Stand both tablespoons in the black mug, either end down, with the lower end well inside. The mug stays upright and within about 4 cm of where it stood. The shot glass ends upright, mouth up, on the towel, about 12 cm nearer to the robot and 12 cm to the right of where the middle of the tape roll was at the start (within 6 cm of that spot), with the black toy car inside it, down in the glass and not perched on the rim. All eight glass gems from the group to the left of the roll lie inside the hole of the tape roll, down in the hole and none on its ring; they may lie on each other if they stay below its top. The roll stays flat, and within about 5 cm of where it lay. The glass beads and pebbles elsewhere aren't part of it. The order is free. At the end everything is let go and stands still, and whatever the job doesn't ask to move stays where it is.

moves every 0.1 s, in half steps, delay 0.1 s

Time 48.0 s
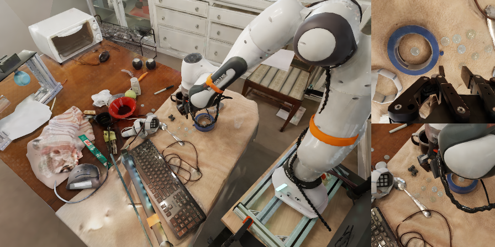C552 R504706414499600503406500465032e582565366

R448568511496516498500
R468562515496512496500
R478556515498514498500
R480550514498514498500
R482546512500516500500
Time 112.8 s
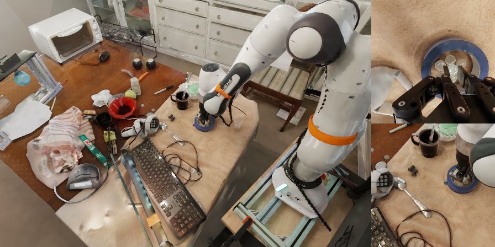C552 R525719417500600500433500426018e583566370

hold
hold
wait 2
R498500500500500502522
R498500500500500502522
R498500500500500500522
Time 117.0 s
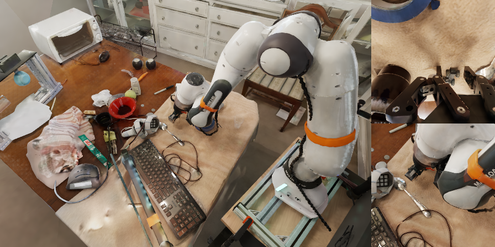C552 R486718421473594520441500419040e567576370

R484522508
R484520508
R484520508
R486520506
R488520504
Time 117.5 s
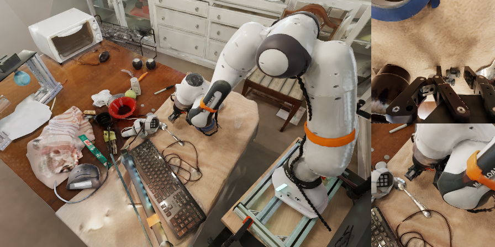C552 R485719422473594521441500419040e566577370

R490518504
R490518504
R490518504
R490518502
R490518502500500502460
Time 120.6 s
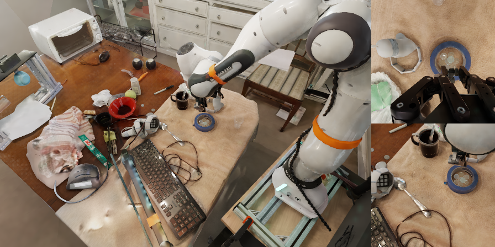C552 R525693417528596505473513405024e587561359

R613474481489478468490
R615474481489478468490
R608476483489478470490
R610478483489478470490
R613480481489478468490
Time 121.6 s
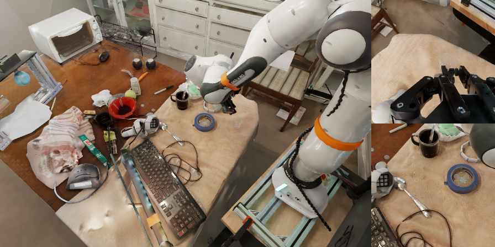C552 R562691413564576506500507400024e590559357

R556528489487476464490
R534530493489480468490
R514534492491486478490
R504532496492492486490
R498518500496496492490
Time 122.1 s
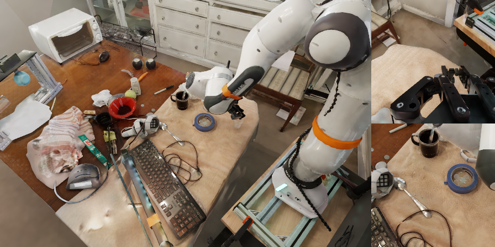C552 R570697411574566509511501401024e586562361

R498514502498498494490
R496512502
R498512502
R498516502
R498518502
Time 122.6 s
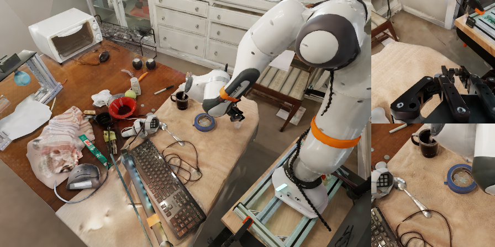C552 R570700411575565509512500401024e583563363

R496516502
R496516502
R494516502
R494512502
R494510502
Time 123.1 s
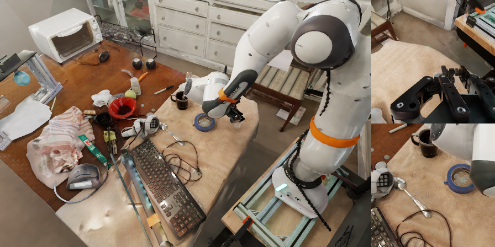C552 R570702411576564509512500401024e582565365

R494506502
R496504502
R496504502
R496504502
R496504502
R498504500
hold
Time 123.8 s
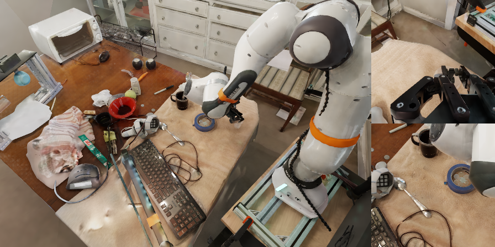C552 R569702412576564509512500401024e581565365

hold
hold
hold
hold
R498498500500500500514
R500498500500500500511
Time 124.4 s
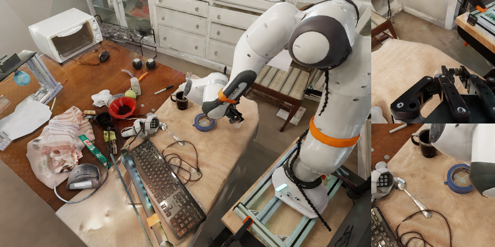C552 R569703412576564509512500401024e581565365

R500498500500500500511
R500498500500500500505
hold
hold
R486474498
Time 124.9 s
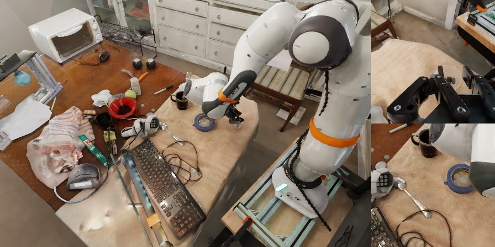C552 R569703412576565509512500401035e581565365

R472450495
R446446491502508510500
R424448482504516518500
R425456476503520522500
R421472474503524524500
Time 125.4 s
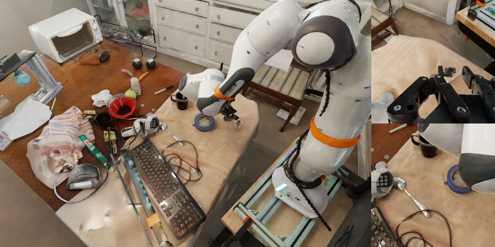C552 R559698412571570509509504400035e581564363

R419488472503526526500
R417500472503526526500
R411508472503526528500
R407512474503526530500
R407514474503526528500
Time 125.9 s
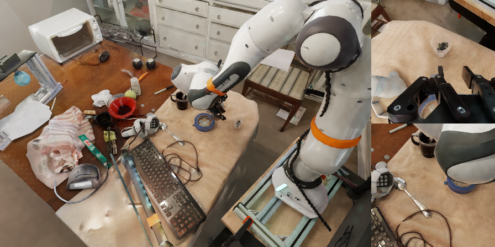C552 R543697409560580504494509401035e581564362

R405516476503528528500
R403518476503528528500
R405520478503528528500
R403520478503528528500
R401520478503528528500
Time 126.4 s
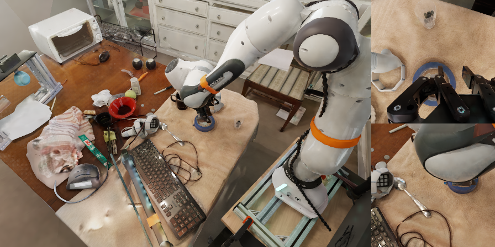C552 R526699406545590500478511403035e580564362

R405518478503526526500
R403518478501526528500
R401518478501526528500
R404518480501526528500
R402518480503528528500
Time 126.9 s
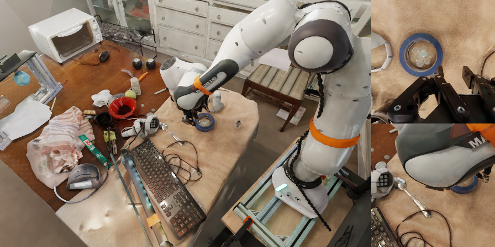C552 R509702402528596499463510408035e577566363

R400518480503528528500
R404518480503528528500
R406530480503528528500
R410540482503528530500
R422544484503526528500
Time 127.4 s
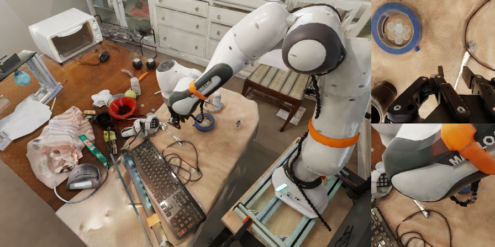C552 R491705399509600501448506415035e573568364

R444556489505530530500
R468558493505530532500
R490550498505526526500
R506540502507526526500
R510532504509530530500
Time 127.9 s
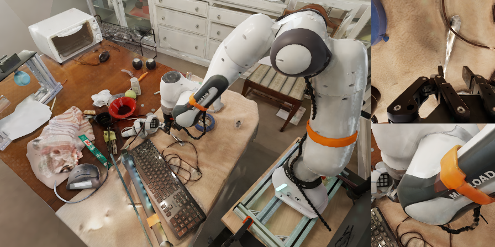C552 R482714398491599504435497424035e569572365

R512526504507522524500
R518526500506514514500
R516518500504508506500
R512514504
R510516504
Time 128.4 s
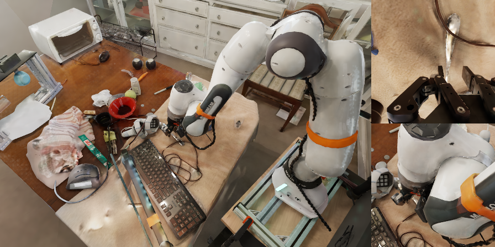C552 R482718398481598509428492431035e567573365

R510512506
R512516506
R510516506
R510516506
R510516506
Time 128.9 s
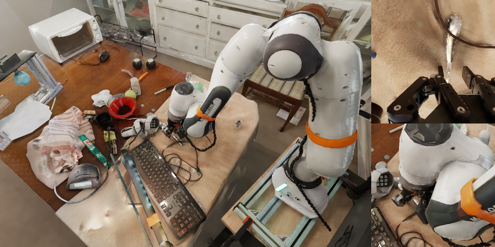C552 R482720397481598509428492431035e566574365

R508512506
R508508506
R508506508
R508504508
R508504508
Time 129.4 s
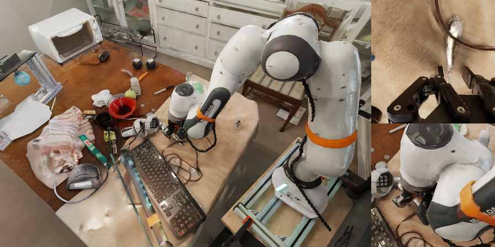C552 R483721397481598509428492431035e565574365

R506504506
R506504502
R506504502
R506504502
R506504500
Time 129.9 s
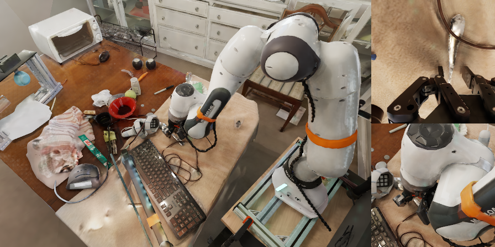C552 R483721398480598510428493431035e565574365

R506504500
R506504500
R506504500
R506504500
R506504500
R506504500
R506502500498500498465
R506502500498500498465
R506502500498500498468
R500502494498498498477
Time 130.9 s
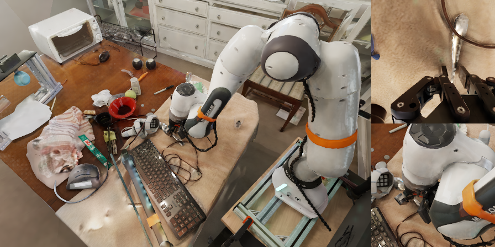C552 R484721400481598511427493432014e565574365

R496504488498496498486
R492502484498496498493
R492502484498496498493
R492502484498496498493
R498496504498502502493
R505492524500510506493
R511480544502516510493
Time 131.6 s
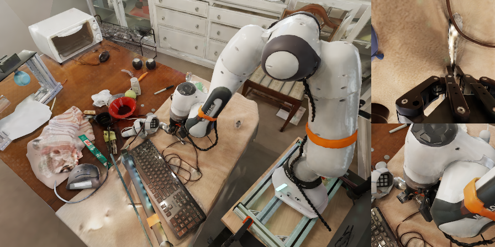C552 R484721400481598511427493432007e566574365

R516470564504522514493
R515430556506518512493
R511388542506514512493
R503346524506506506493
R504316512506500502493
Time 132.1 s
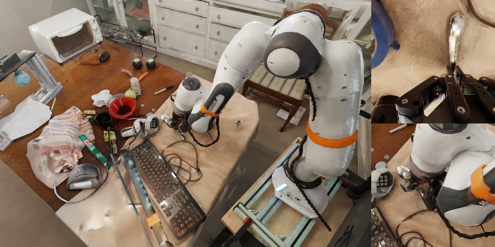C552 R486714409477596515422491438007e570571365

R508350502
R516356506502486492493
R522368513500476484493
R521376523495466476493
R513376532491460474493
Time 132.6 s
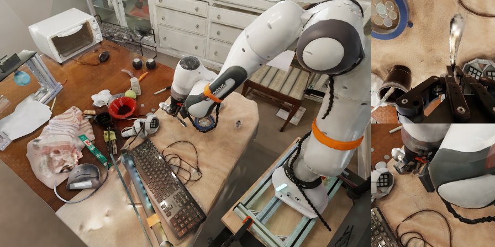C552 R487694410482597516426497433007e581563358

R505386534487456474493
R499400536485454476493
R497416536485454476493
R495428536485454474493
R493440538485454472493
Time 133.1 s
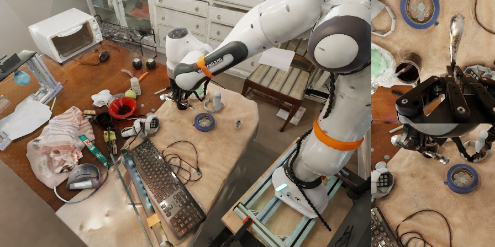C552 R492677418501600507447506415007e584561358

R491450542487454472493
R491460550491454470493
R493466554495454468493
R495470556497456468493
R495472556497456466493
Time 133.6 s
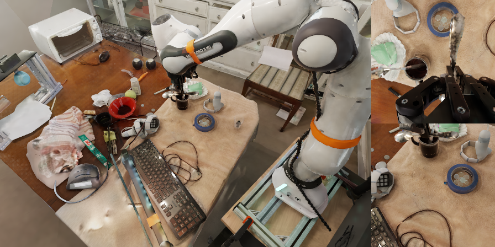C552 R496672425521598505473511404007e578566363

R495474556497456466493
R493474554497456466493
R493474554497456464493
R495474554497458464493
R495472554497458462493
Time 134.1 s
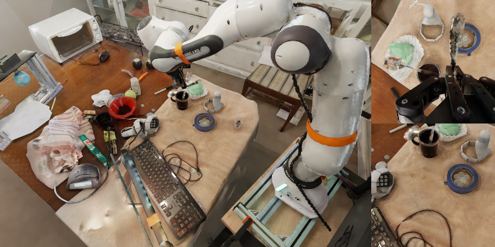C552 R499671434542590513501514401007e570573368

R497472556497458462493
R497472556497458464493
R499474556497458464493
R499474554497460464493
R499474548497464468493
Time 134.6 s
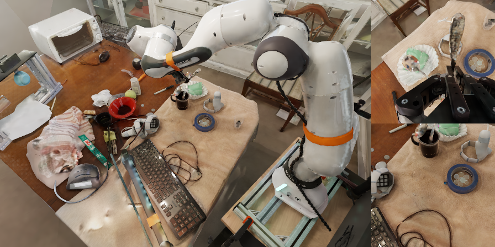C552 R502669443558577526529511405007e562580370

R497474538497470474493
R495474532494476480493
R497472528496478482493
R497472526496480484493
R497474524496482486493
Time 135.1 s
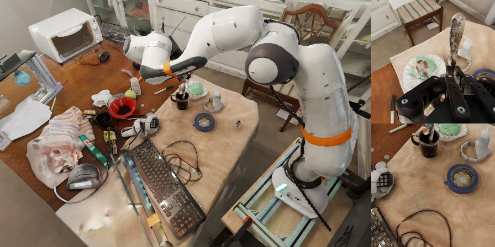C552 R503669449564568536544505410007e559584371

R496476518496486490493
R496476516496486488493
R496476518496486488493
R496478514496488490493
R494480508496492494493
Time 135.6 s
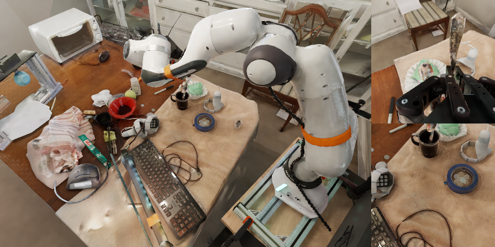C552 R504668452566564541551502414007e558584371

R494480504496496496493
R494478504
R492478502
R492478504
R492482502
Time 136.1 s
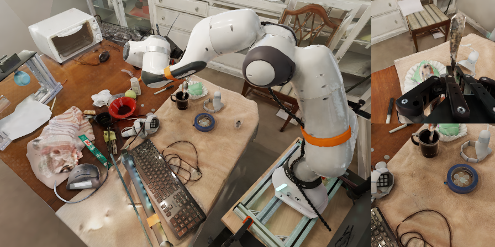C552 R504667453566563541552501415007e557585371

R494488502
R496496500
hold
R500506498
R500506496
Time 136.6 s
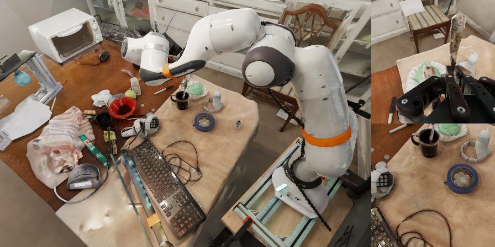C552 R503665453566563541553500415007e557585370

R500504496
hold
hold
hold
hold
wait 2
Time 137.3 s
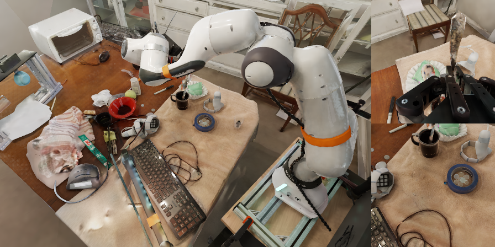C552 R503666453566563541553499415007e557586371

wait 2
R500520498
R498542498
R496570496
R494592498
R492578500
R492576500
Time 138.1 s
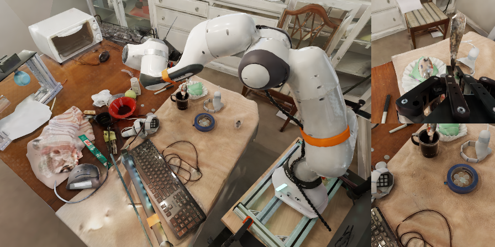C552 R503675452567563539552497415007e555588372

R492568502504498506493
R490562502504498506493
R494546502504500506493
R496542500504500504493
R494538502504500504493
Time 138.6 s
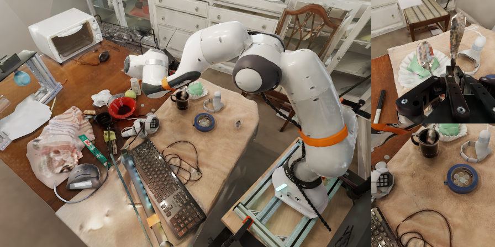C552 R503684451567563539552497415007e553593373

R494538502504498504493
R492536502504498504493
R494534502504498504493
R494532504504500504493
R494526504504500506493
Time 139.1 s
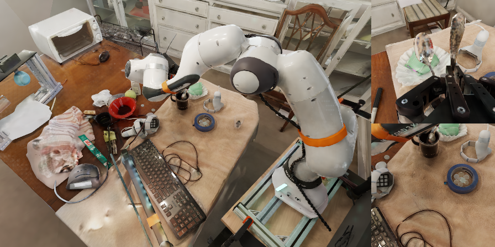C552 R502689451567563539553497415006e552594373

R494526506504500506493
R494524506504498506493
R494522504504498504493
R496518504
R496514504
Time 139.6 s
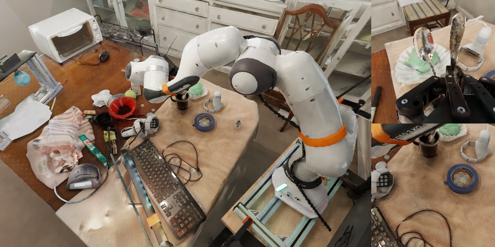C552 R502691451567563540553497415006e551595374

R494512504504500504493
R494510504504500504493
R494510504504500504493
R496510504
R498508504
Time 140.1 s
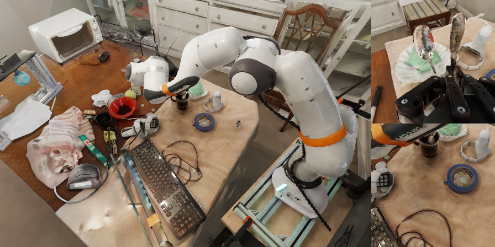C552 R502692451566563540552499415006e551596374

R500504502
hold
hold
hold
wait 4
R502498500500498500538
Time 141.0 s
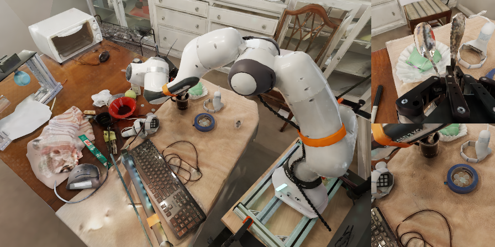C552 R501693451566563540552500415006e551596374

R502498500500498500538
R502498500500500500537
R502496498500500500528
R502496498500500500520
R502496498500500500512
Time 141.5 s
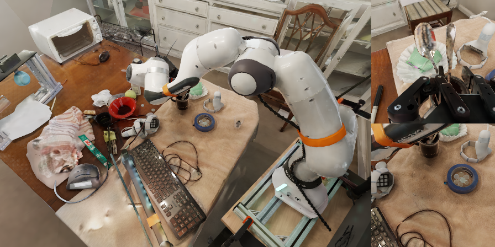C552 R502693452566563541553500415041e551596374

R484476488
R469456477
R453424453498504506500
R444400433494508508500
R454388405488516518500
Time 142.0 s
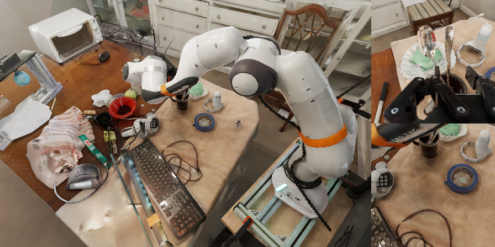C552 R496685448564564543554502416045e552593371

R467388387481522526500
R483392382477524529500
R495396380477526531500
R505416396479524526500
R510436410481520522500
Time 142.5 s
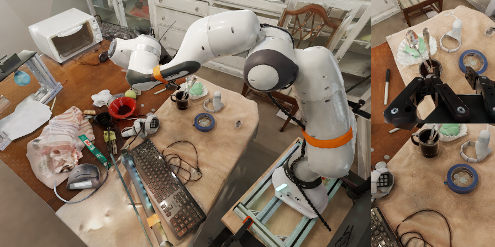C552 R489665429556578529543503410045e557582365

R513466440486514512500
R513490462490510506500
R511504478492506502500
R508512484492506502500
R504510486492504502500
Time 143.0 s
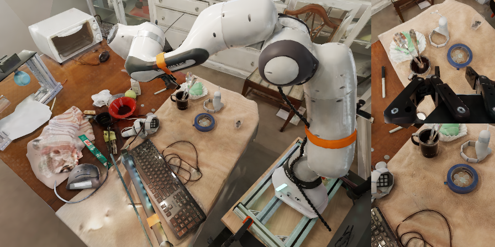C552 R491659423553581525539503408045e562576363

R500506488492504502500
R498502490494504502500
R498500494
R498498496
R498496498
